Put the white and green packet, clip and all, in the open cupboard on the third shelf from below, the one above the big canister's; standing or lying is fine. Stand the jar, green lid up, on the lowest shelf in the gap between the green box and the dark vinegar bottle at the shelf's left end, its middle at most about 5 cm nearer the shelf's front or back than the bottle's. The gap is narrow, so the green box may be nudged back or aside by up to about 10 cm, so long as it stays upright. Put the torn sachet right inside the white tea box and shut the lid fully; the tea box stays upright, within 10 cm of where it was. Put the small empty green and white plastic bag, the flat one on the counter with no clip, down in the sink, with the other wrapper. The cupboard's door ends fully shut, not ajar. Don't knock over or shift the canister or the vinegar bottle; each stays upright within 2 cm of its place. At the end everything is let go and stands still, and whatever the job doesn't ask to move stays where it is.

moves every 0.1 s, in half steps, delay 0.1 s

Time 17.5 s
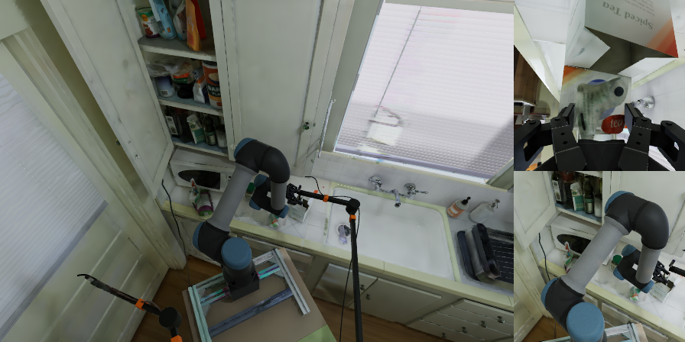C549 R574809464587548491510500599054

R511532506500508502490
R509526504500506502490
R511526506500508502490
R511526506501508504490
R513532505501510504490
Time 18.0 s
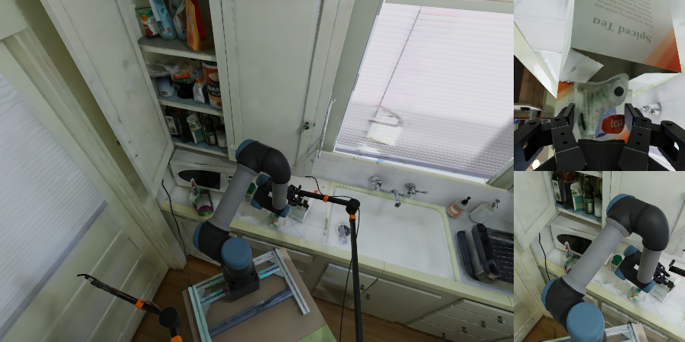C549 R576815465586550486516500599054

R513532503500508502490
R513526503500508502490
R513526503500508502490
R513528505501508504490
R515532505500508502490
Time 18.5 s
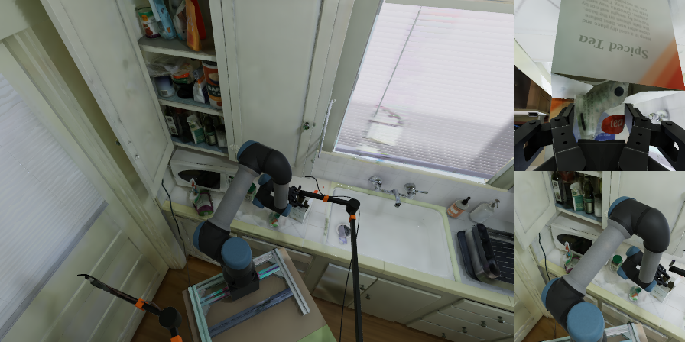C549 R578821467584552482521500598054

R515530505500508502490
R513522501500508502490
R508514500502506502490
R506510499
R507510503500502500490
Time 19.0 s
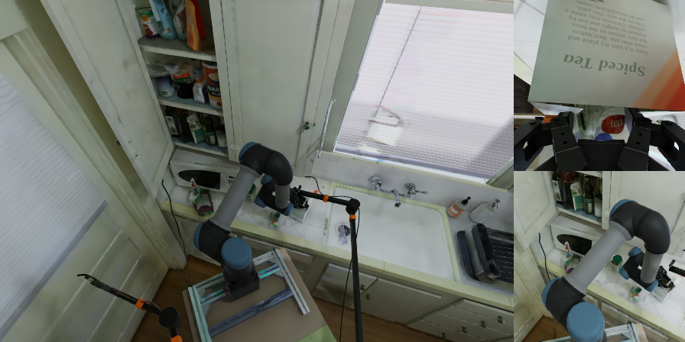C549 R580827468582553478526500597054

R509510502500504502490
R509510502
R506506499502504502514
R504500501500502500513
R504498499500500500513
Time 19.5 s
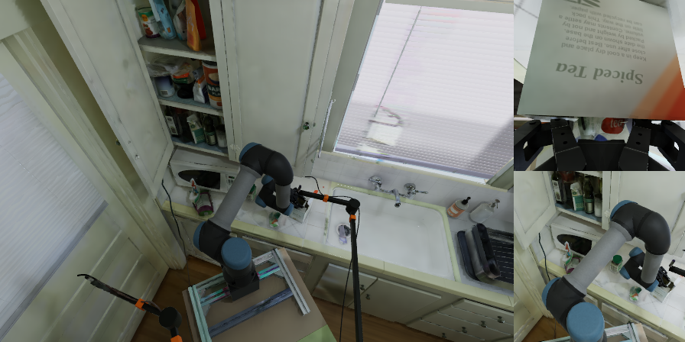C549 R581829468581554476528500596059

R504496501500500500505
hold
hold
hold
hold
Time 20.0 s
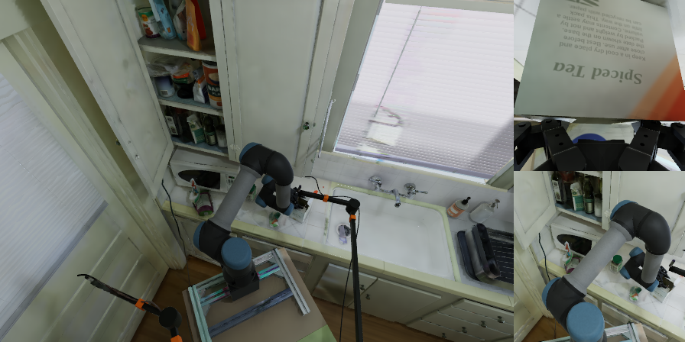C549 R581829468581554476528500596068

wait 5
R491476496499494496500
R483452489499486494500
R472432483498482492500
R467430480499480494500
R448430468508500498500
R431430455515518501500
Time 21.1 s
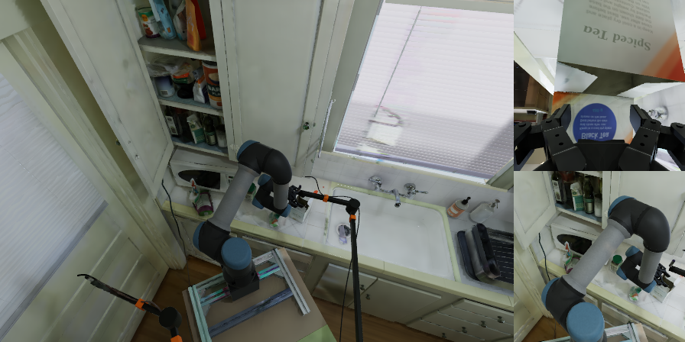C549 R577817465585550484519500598068

R417428444521534504508
R412426441521534504508
R411426437523534503512
R411426437523534503505
R411428437521534504509
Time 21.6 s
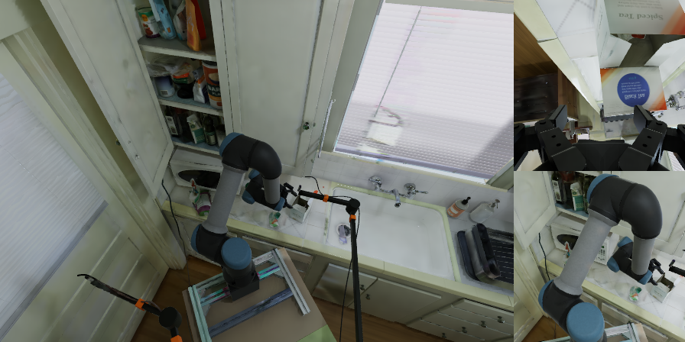C549 R557799450578556472544484588080

R410426439521534504500
R441454461513522501500
R472482483506510501500
R496506499
R496504499
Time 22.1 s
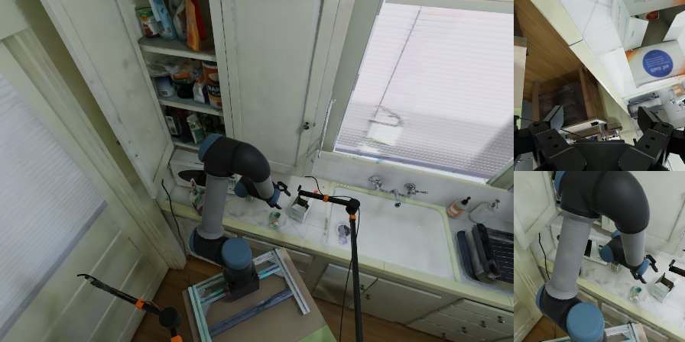C549 R547789443572560466557477579085

R498504498
R498504498
R498504498
R498502498
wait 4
R498516500503504504500
R495552503513516512500
R489604506525532521500
R479646508535552532500
R469672510540568537500
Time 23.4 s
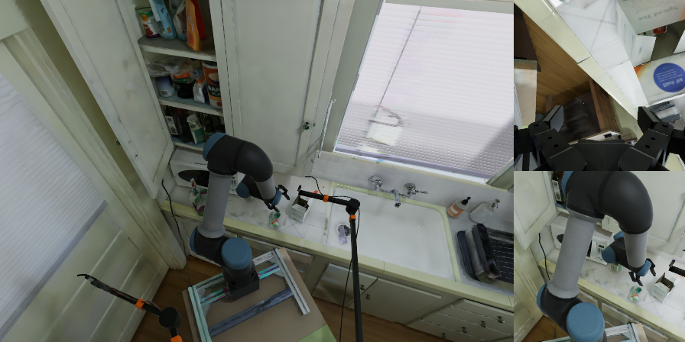C549 R544801443562570464568475569085

R457676511539580539500
R449666513534582538500
R449640513525578534500
R458608513518566527500
R473566510510544518500
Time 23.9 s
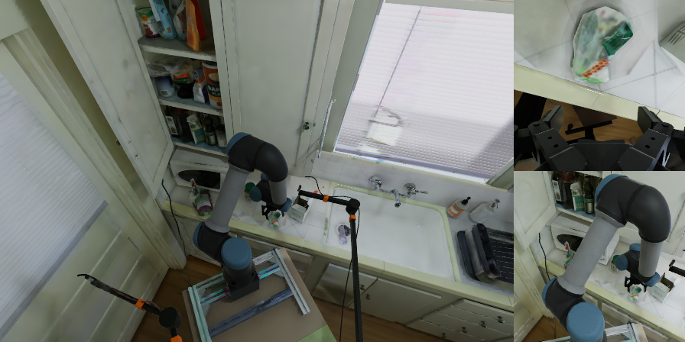C549 R533837446515591462599489512085

R491530506506520507500
R500506502502506502500
R506500501
hold
R504498501
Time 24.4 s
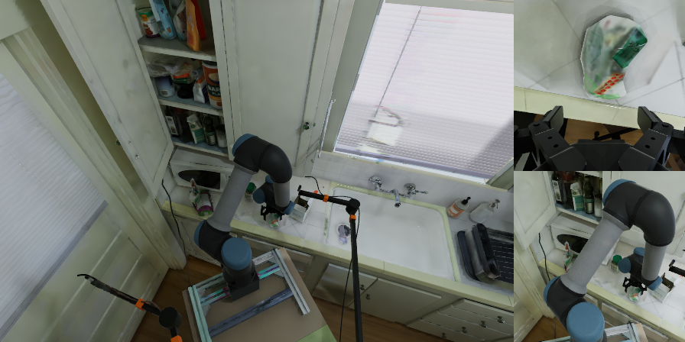C549 R531843446505593464600494498085

R504498501
R504498501
R504498501
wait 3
R504522509
R511566522500502500500
R512586526
R506560517
R497520505
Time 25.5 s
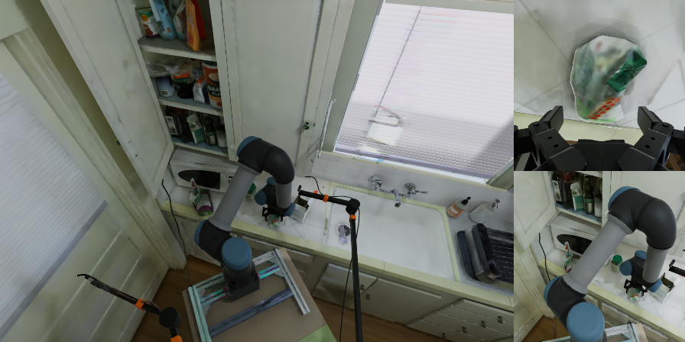C549 R533853450505593464600494497085

R496502499
R496502499
R496502499
R496502499
R496502499
R496502499
hold
R498502498500502500487
R500502500500502500487
R500502500500500500480
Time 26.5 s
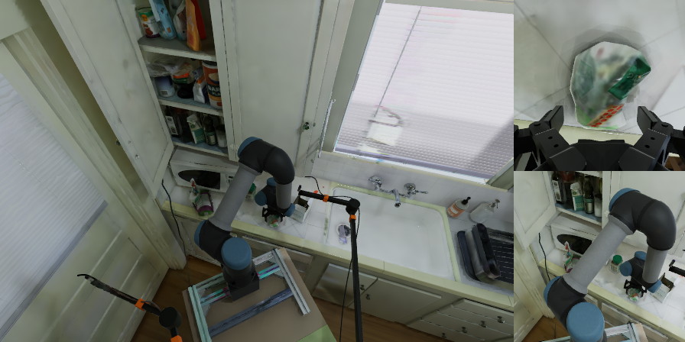C549 R533854450504593464600494496078

R500500500500500500491
R500500500500500500490
hold
hold
hold
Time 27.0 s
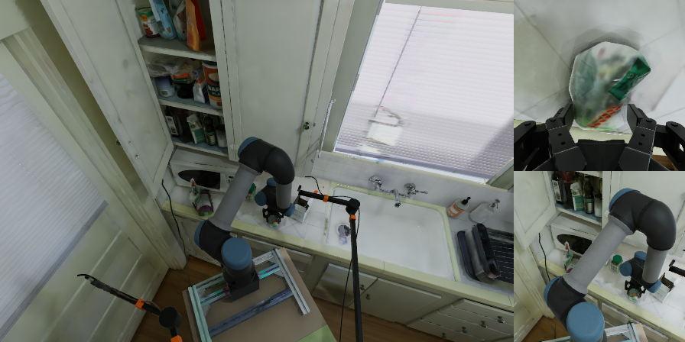C549 R533854450504593464600494496061

R500500500500500500495
R500500500500500500495
R500500500500500500493
hold
R500498500500500500494
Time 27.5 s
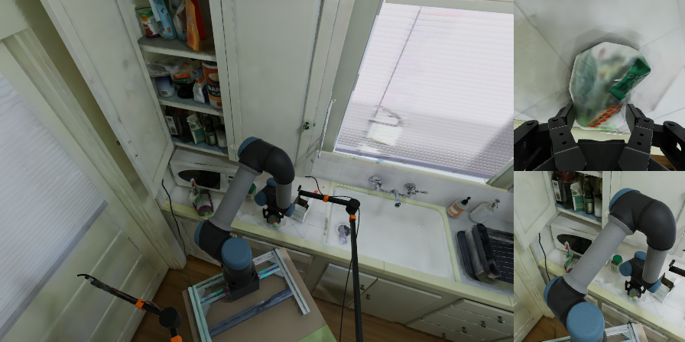C549 R533854450504593464600494496058

R500498500500500500494
R500472490500500500487
R500444480
R507426454507506496490
R516428438517512492490
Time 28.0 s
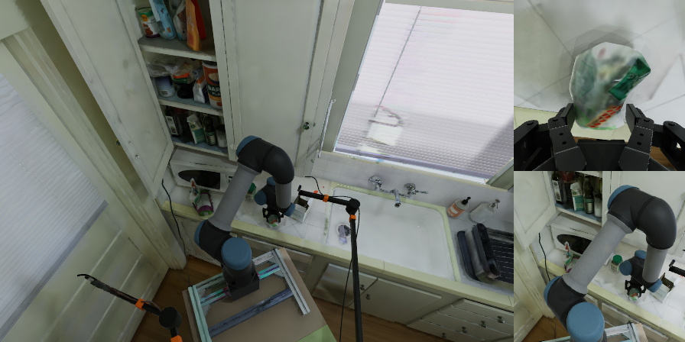C549 R532849448504593464600494496058

R522432420523518491490
R524430417525518491490
R525432413525518491490
R525432413525518491490
R525432415525518491490
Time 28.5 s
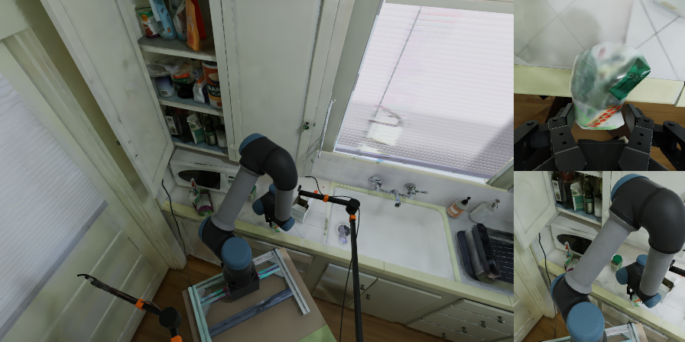C549 R536834430507598480598489482058

R525432415525518491490
R525432413525518491490
R525432413525518491490
R517454445515512495490
R507478476507506496490
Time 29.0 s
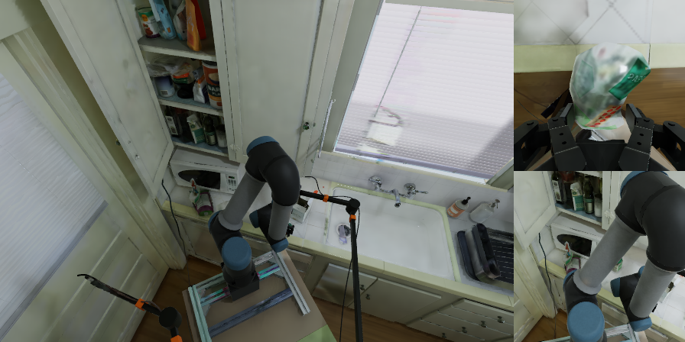C549 R542818409512599498593488466058

hold
hold
hold
hold
R514502507502502500490
R548512525508510498490
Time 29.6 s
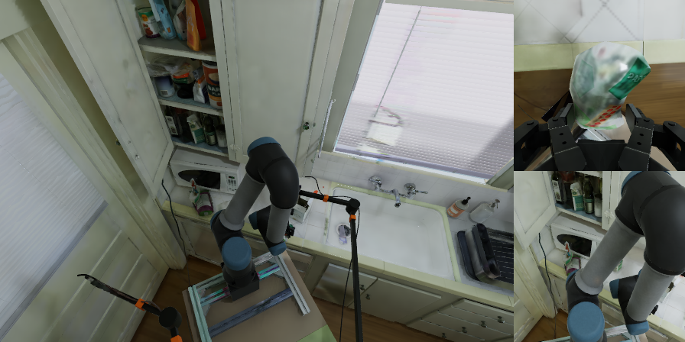C549 R542818409512599498593488465058

R598524549516520497490
R647540570526530497490
R686550578534536495490
R712562577538540494490
R724568568540542494490
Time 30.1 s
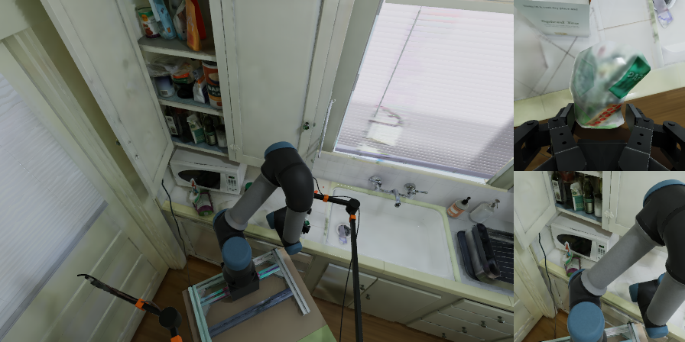C549 R575826424517597515582494444058

R726572555542542495490
R716570539542540495490
R694566521538534496490
R663558509532528495490
R622548499524522497490
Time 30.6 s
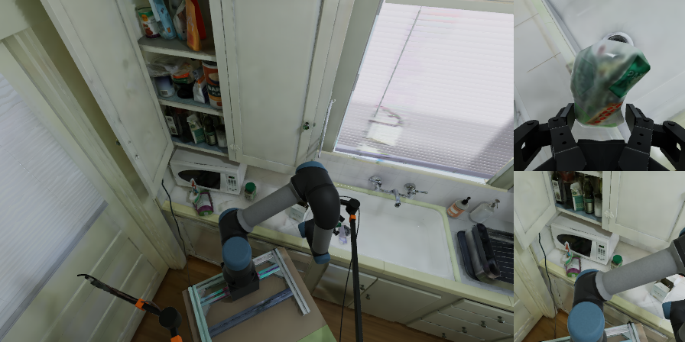C549 R618840432527590535565510424057

R575532497516514499490
R532516497506506501490
R508506498
hold
hold
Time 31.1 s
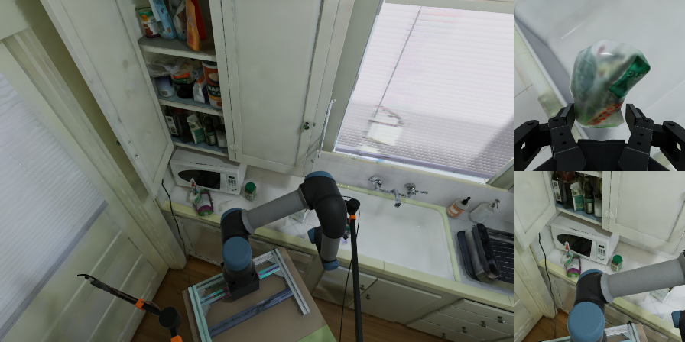C549 R630845432531586541559517421057

hold
R505508503502502502490
R515530511506510511490
R527562521513520524490
R539592531517528535490
R541614539520536545490
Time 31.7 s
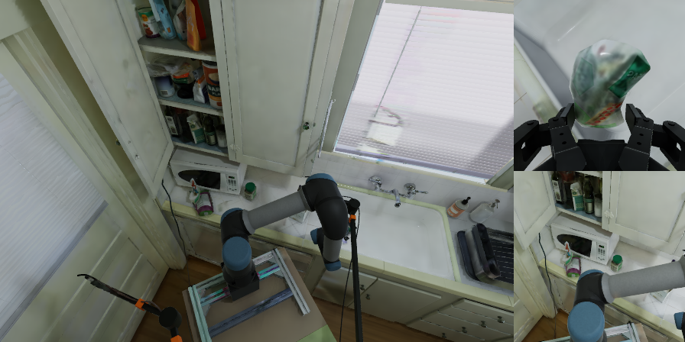C549 R634851434526586543551526418057

R541628541519540551490
R533632542520544555490
R527628541517544554490
R518618537515542552490
R511604532510536547490
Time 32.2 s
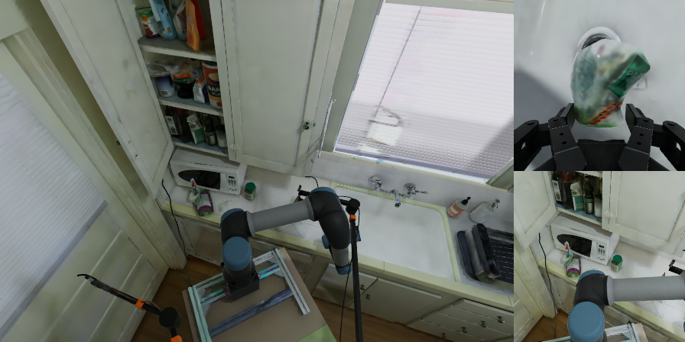C549 R643881444505586551502551414057

R503580526508528537490
R499550516505518524490
R496524509502508512490
R495508503
R496504501
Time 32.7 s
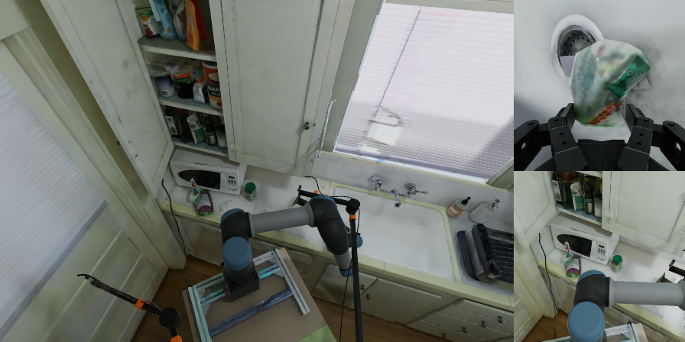C549 R644892447497584554482553417057

R496502501
hold
R496502501
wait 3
R498502502500500500517
R498502500500500500517
R498502500500500500517
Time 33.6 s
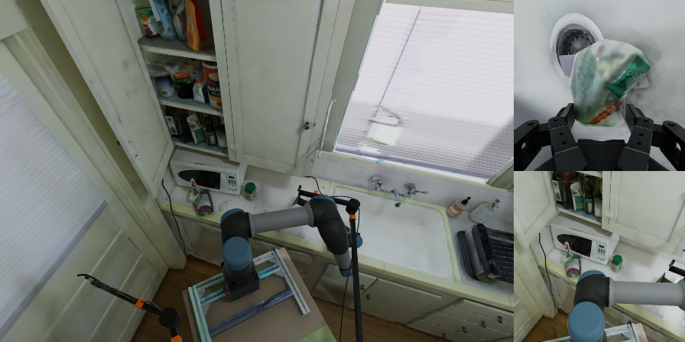C549 R643892447497584554482553417066

R500500500500500500509
hold
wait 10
R500492500502498498500
R496472503504496491500
R489444506511494483500
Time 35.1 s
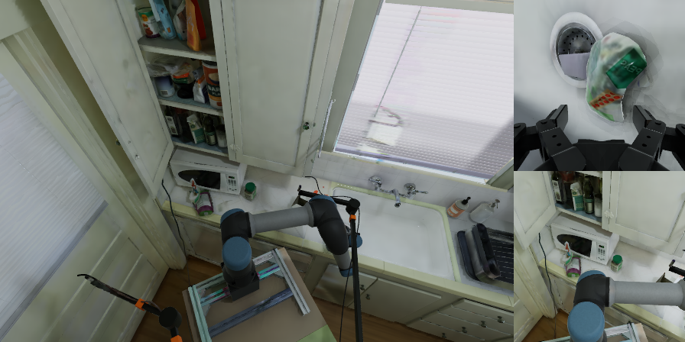C549 R643891448498584555483553417074

R484410510515494474500
R475384509518490468500
R465364507519488463500
R456352505521486461500
R448348505521488461500
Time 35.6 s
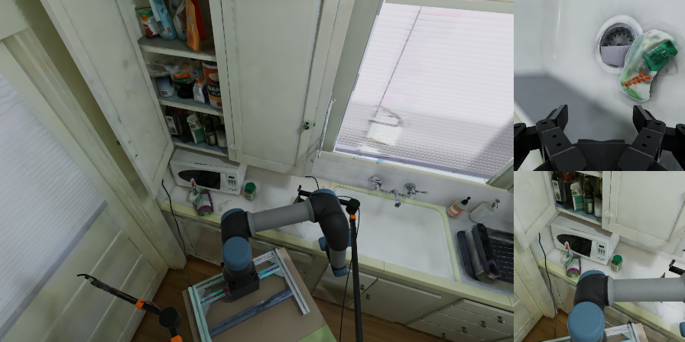C549 R636871450510576564501565424074

R444354504519488463500
R445370501516490468500
R453394500511490473500
R471430498507494482500
R489464498502498491500
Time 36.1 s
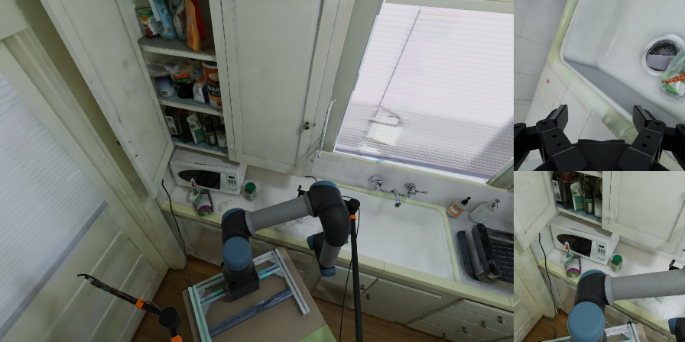C549 R623842451522563575525570433074

R501486496
R504492497
R502494498
R502494498
R502494498
R502494500
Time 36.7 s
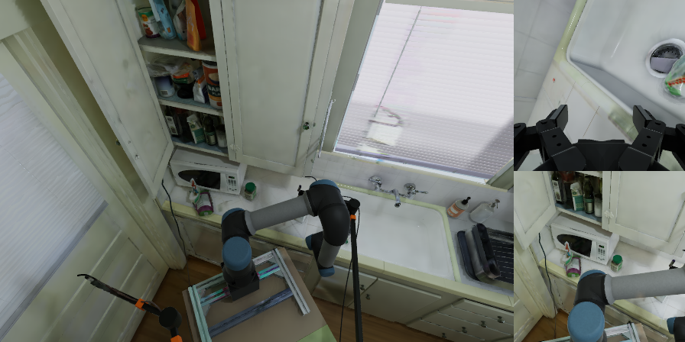C549 R623841450523562575526570434074

R502496500
hold
hold
hold
R489482498504498497500
R460434494512496489500
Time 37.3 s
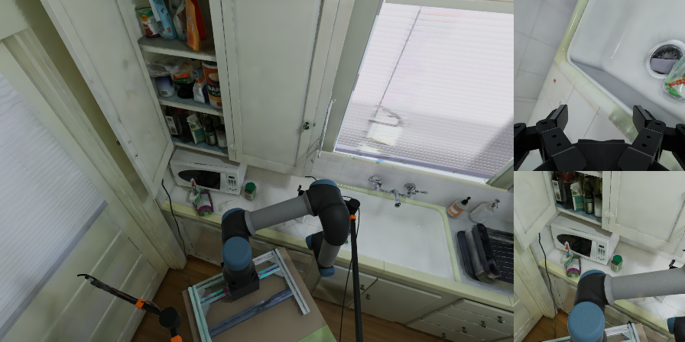C549 R623840450523562575526570434074

R420374490522492479500
R391334486529490472500
R387336487527490472500
R416380489520492479500
R458442494510496490500
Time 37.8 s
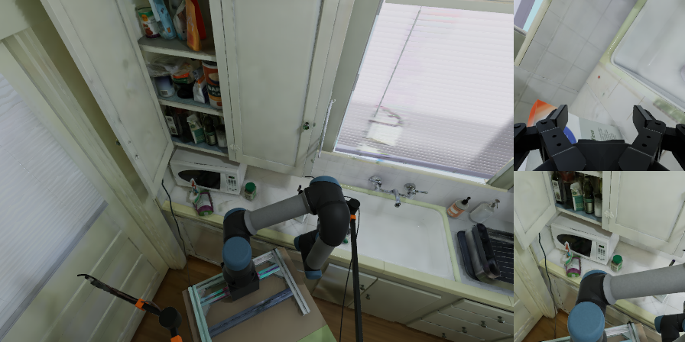C549 R602809448527543586543575450074

R489486498
hold
hold
hold
R491504506498500500482
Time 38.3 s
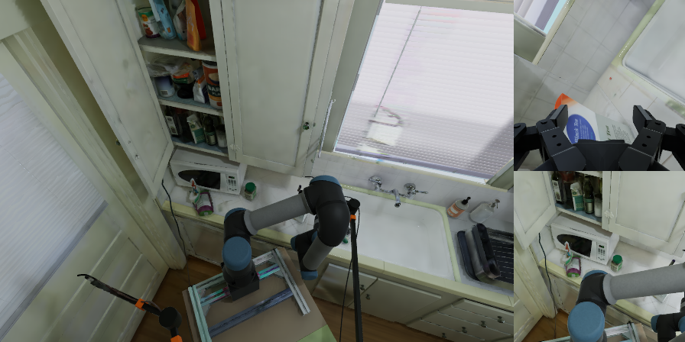C549 R601807448527541587545575451074

R480504514496500499482
R480504514496498499483
R479504515498498498480
R477504515498498498482
R477502515498500498483
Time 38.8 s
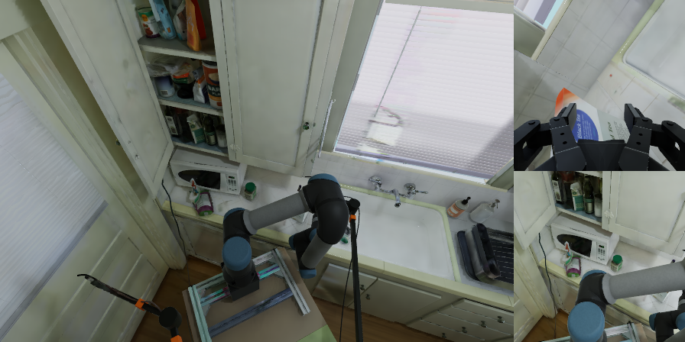C549 R598807450527542586546573450048

R477504515496500499479
R477504517496498499482
R477504517496498501482
R477500517496498499477
R475498517496498499483
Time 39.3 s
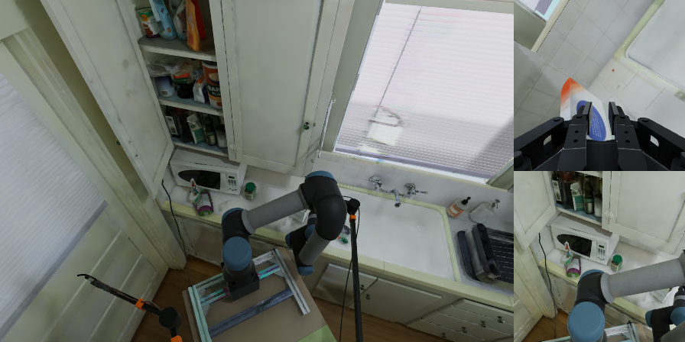C549 R593808453527545585547572448020

R472498520493498497484
R472498520493498497500
R477498517495498497500
R477498519495498497500
R475500519493496497500
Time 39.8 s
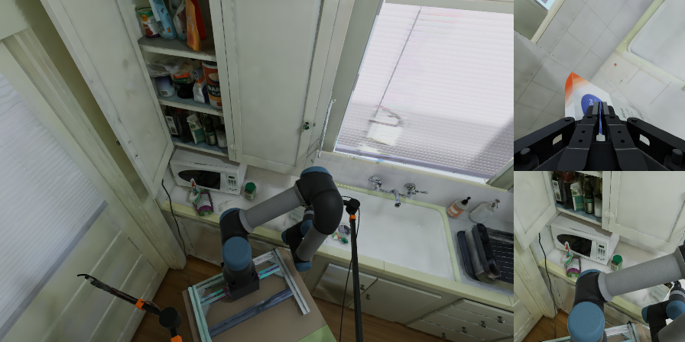C549 R588808457527548584548569446004

R470502523491496496490
R472504520493496495496
R472504522493498497496
R472504522493498497500
R470504523491496498500
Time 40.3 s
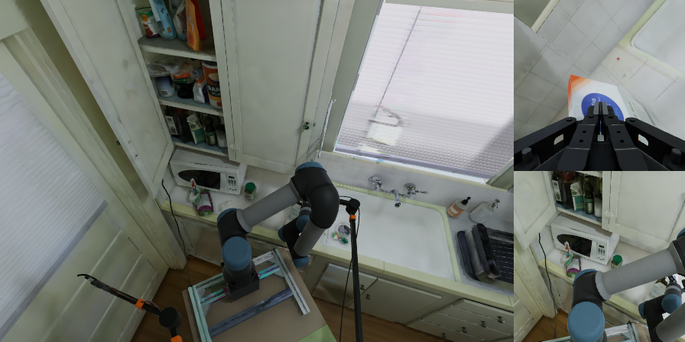C549 R582809461526551582551564443001

R480502514495498497500
R482508514495498497499
R482514514495498497499
R477520517491496498499
R480518514494496499499
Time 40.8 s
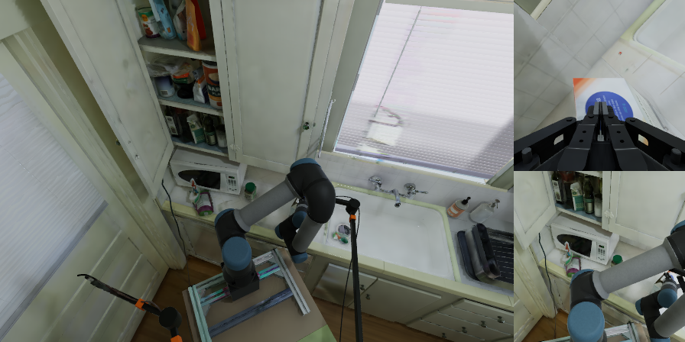C549 R578810464526555580554560441001

R482518514494496499499
R484516513
R486516511495498497499
R488514509496498499499
R488514509496498499499
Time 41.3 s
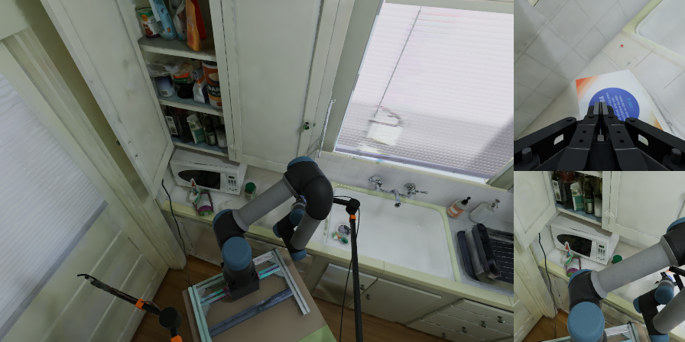C549 R575813467525557578556557440001

R488512511496498499499
R491508508
R495510505
R497510505496498499499
R495512505
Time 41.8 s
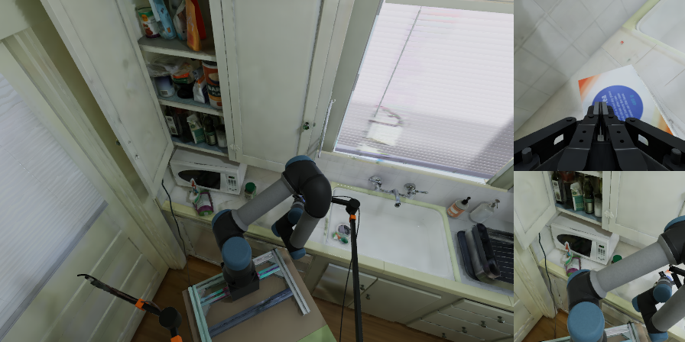C549 R573816468525559577557555439001

R495510505
R497510505498498498499
R497510507
R495510505496498499499
R495508505
